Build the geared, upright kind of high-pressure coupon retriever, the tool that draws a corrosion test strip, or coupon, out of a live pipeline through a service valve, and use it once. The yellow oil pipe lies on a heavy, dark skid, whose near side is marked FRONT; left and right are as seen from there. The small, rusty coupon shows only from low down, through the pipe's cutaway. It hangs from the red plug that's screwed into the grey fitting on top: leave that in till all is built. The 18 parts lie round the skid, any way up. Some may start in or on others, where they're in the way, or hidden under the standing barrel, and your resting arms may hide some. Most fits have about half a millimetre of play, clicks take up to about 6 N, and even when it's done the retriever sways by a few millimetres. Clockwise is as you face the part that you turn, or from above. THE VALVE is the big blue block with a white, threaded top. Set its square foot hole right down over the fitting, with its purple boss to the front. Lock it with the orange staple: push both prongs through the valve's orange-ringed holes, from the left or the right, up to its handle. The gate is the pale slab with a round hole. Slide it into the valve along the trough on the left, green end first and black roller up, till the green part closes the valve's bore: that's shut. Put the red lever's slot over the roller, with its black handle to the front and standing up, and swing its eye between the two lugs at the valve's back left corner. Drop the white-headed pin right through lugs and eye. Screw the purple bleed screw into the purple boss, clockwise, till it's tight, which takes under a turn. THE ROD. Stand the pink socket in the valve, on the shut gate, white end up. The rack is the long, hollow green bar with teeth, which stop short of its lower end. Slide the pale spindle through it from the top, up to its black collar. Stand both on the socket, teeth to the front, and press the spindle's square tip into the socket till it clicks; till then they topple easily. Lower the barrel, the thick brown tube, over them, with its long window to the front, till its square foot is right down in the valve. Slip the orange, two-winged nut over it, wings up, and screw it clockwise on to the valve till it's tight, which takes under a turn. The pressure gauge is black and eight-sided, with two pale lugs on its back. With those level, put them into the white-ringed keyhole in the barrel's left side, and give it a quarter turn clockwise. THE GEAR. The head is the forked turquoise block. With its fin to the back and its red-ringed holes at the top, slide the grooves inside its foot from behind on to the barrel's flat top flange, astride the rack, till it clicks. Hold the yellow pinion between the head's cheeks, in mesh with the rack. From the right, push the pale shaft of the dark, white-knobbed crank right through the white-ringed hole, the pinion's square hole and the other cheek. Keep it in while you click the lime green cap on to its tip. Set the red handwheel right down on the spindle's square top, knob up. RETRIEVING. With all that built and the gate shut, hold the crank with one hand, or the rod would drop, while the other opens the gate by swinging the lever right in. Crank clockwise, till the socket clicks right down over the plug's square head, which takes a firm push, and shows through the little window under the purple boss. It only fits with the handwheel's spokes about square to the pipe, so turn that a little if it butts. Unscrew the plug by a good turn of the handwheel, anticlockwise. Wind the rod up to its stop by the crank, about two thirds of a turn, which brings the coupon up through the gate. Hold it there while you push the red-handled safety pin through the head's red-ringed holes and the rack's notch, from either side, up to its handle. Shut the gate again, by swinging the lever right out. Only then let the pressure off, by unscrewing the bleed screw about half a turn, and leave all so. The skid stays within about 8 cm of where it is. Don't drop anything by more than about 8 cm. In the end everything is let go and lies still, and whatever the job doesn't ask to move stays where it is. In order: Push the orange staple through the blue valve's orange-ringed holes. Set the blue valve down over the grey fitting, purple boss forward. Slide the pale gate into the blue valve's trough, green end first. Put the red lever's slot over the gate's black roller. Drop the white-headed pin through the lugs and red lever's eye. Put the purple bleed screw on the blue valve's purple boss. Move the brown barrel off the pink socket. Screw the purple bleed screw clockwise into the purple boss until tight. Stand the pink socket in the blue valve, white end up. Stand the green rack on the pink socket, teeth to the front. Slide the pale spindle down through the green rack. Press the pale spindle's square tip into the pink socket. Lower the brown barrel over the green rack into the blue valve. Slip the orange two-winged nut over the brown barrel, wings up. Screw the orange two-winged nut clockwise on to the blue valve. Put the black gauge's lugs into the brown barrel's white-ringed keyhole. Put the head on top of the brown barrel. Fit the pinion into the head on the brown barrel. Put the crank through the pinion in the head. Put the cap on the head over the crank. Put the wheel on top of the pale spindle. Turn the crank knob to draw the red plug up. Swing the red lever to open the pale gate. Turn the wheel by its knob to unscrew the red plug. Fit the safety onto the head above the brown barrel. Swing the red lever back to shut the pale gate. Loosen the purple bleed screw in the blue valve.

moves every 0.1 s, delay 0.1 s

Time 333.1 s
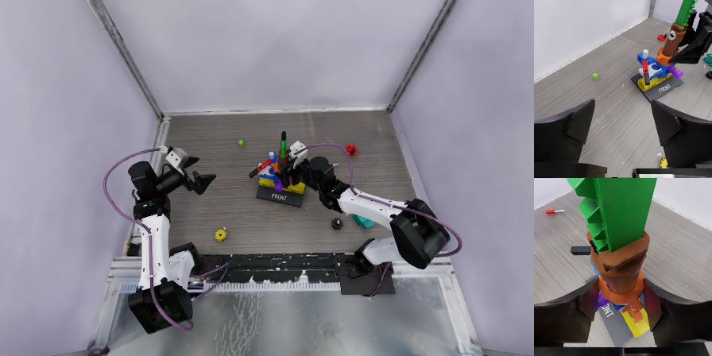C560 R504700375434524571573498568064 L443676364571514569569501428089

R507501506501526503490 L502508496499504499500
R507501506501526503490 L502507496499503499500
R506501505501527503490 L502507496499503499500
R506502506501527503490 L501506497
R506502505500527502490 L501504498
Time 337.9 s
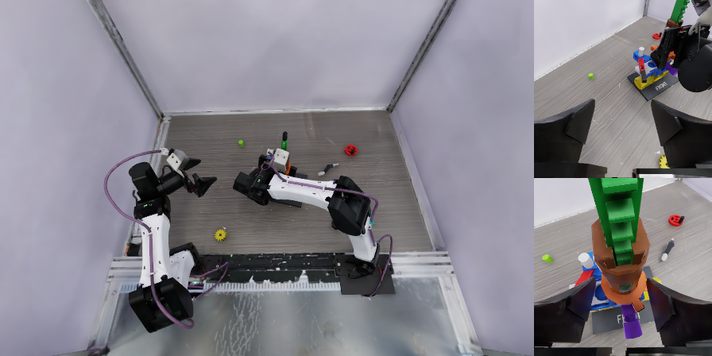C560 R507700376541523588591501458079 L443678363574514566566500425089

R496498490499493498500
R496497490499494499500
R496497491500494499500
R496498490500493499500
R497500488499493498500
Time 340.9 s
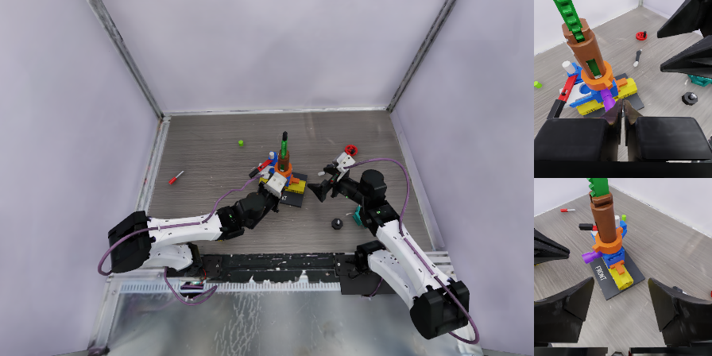C560 R533691359428516568568499573084 L507693351561521576578504437005

R505499492503478500500 L543504532504490489500
R500493494504482500500 L531498538504491490500
R495490493505486501500 L521497540504493491500
R491491492505488501500 L508493532503494492500
R492492494505491501500 L502490521503496493500
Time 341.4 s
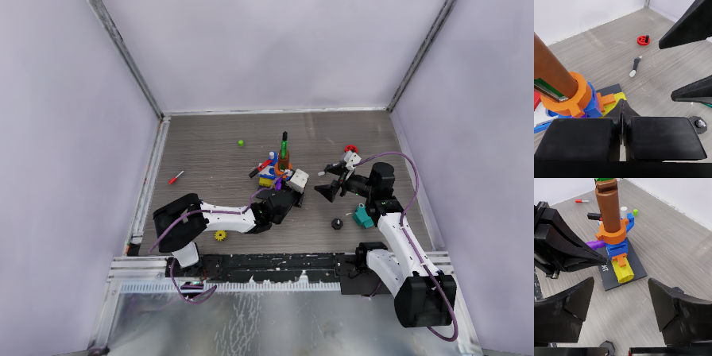C560 R537693359418518555556501583084 L523702360555519581583503444000

R494493496505493500500 L502490508502499495500
R495493497504494500500 L503490503502500495500
R496494498504495500500 L503492503502500496500
R497495499503497500500 L502493503502500496500
R499498500 L502494503501500497500
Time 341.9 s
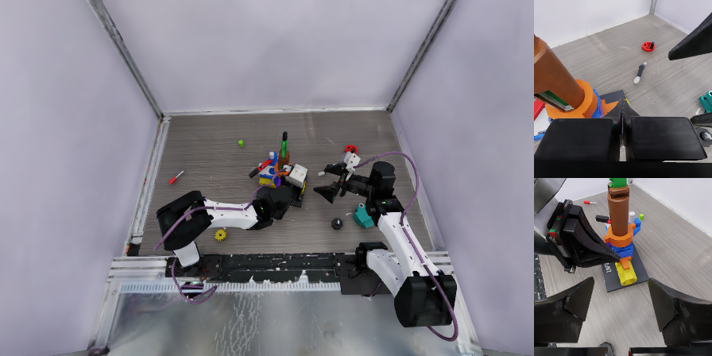C560 R536691357415515550550498587084 L523701365552516584585501447000

L501497502
hold
hold
hold
hold
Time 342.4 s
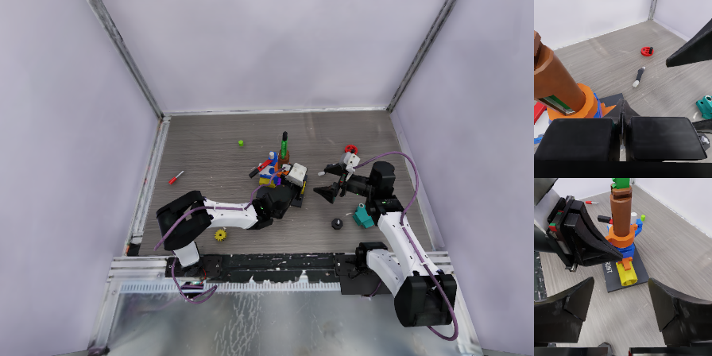C560 R535691357414515549549498587084 L523699366552514584585499447000

hold
hold
hold
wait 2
L492501504
L485501508
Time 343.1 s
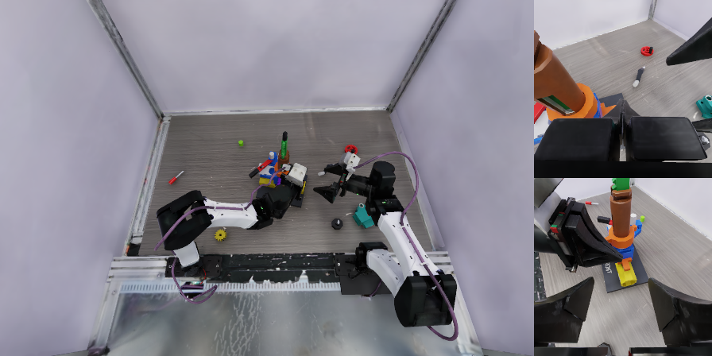C560 R535691357414515549549497587084 L523699366553514584585499447000

L479502508
L475502505
L480501497501502500500
L486496493501504499500
L492495492502506499500
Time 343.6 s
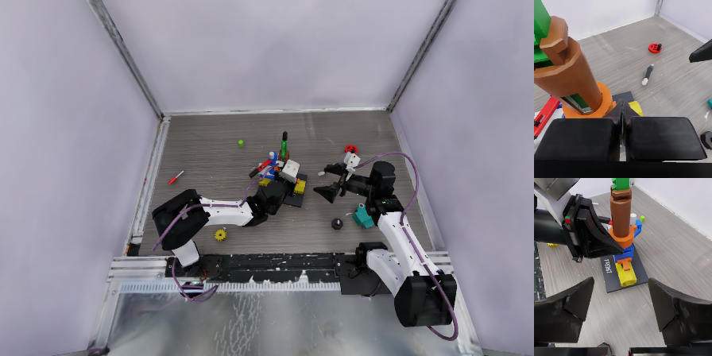C560 R535691357414515549549497587084 L518701370551516584586499448000

L493496492502507499500
L493497493502507500500
L493498493502508500500
L493496493502508501500
L493496493502508501500
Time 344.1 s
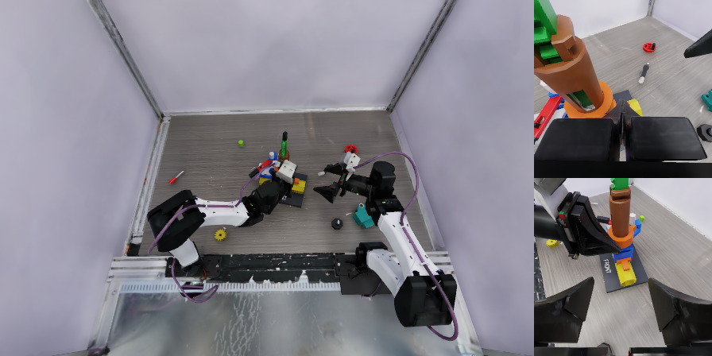C560 R536691357414515549549497587084 L517701369557515580582498442000

L493496492502508501500
L493498492502508501500
L493500492502508501500
L493500492502508501500
L493499492502508501500
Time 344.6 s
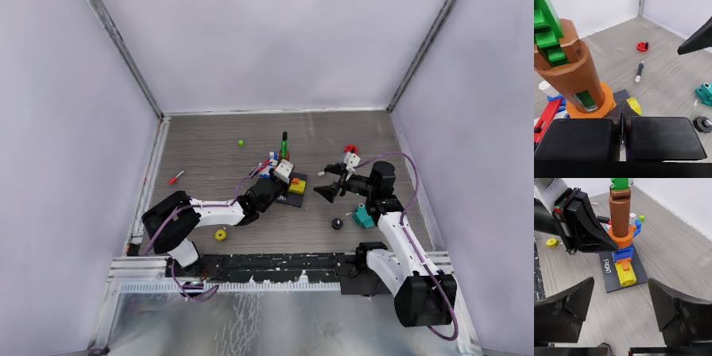C560 R536691357414515549549497587084 L516701368564515575577497436000

L493498493503508501500
L492497493503508501500
L491498492503508501500
L489498492503507501500
L487498492503506501500
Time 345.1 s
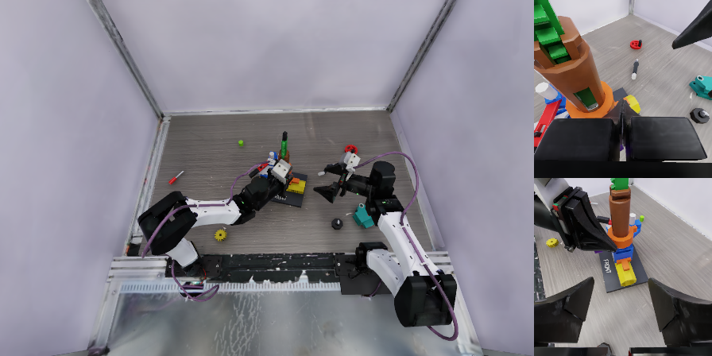C560 R536691357414515549549497587084 L515701367570515570571497430000

L486498491503506501500
L485498490503507501500
L484499490503507501500
L484499490503507501500
L482501491502506501500
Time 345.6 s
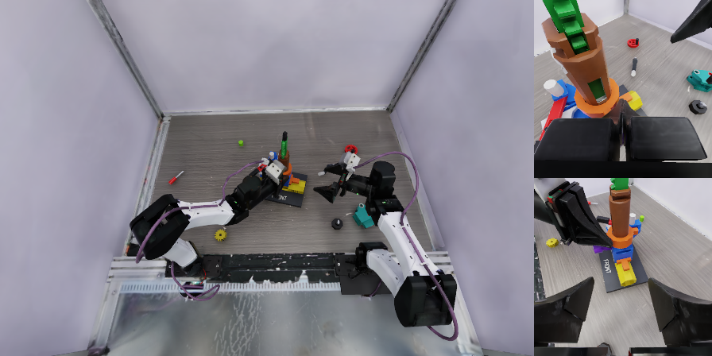C560 R536691357414515549549497587084 L511700366574515566567497426000

L480501492502505501500
L478501496502504501500
L477502499502503502500
L478503503502503502500
L478505507502502503500
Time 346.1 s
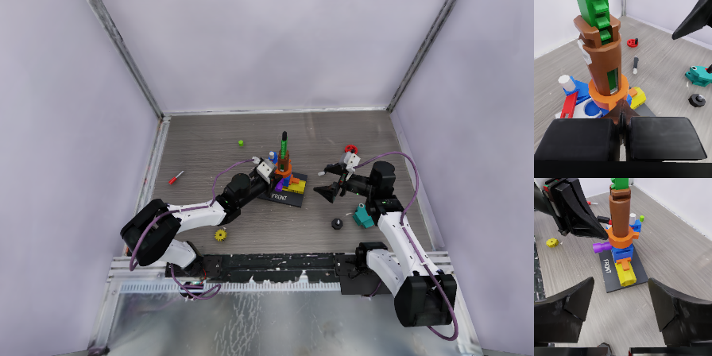C560 R536691357414515549549497587084 L506699366577513562563496423000

L478506511502501503500
L477506516502499503500
L479506515502496504500
L481505518503495504500
L483504519503494504500
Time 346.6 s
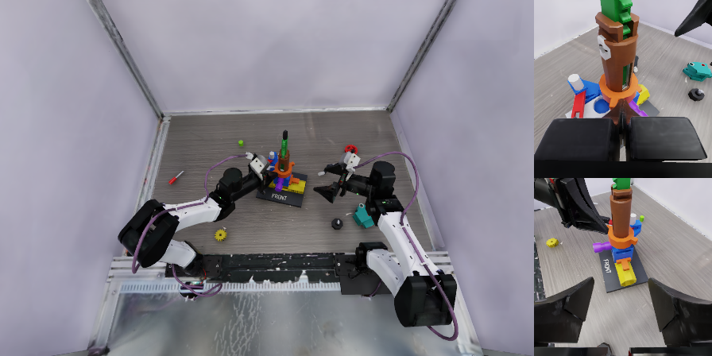C560 R536691357414515549549497587084 L502699368581513557558495419000

L488504515502496503500
L494502512502498502500
L498499510503499501500
L499497509503500501500
L500496509503500501500
